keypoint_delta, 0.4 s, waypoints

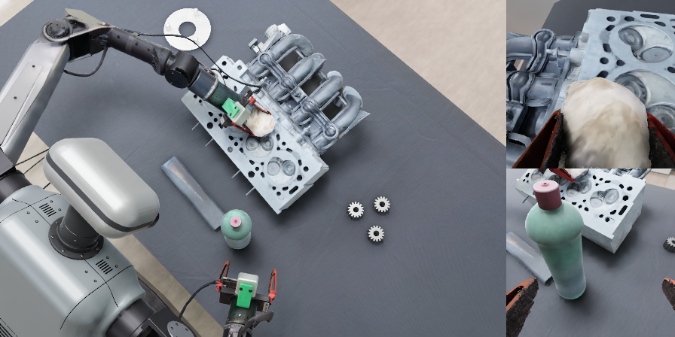R 2 1224 93, 18 44 88, 98 0 -20, 94. L 26 1256 461, 79 46 -40, -59 42 -69, 55. Camera 1424, 1 96 26, 100 -1 0

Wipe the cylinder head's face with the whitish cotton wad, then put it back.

R500500500496500501504500499 L443503565527485533478518477
